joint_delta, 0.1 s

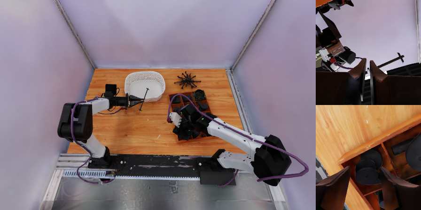R joints 42 71 40 -35 -15 -26, 163 -122 69, 12 45 -88, 95 -32 -3, 50. L joints -3 97 48 -3 67 -109, 325 117 164, 18 -93 -31, 94 7 33, 3. Camera -110 -2 853, 51 3 -86, 2 -100 -2

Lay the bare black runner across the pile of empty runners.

R493512636417532570499 L443495652372373468497
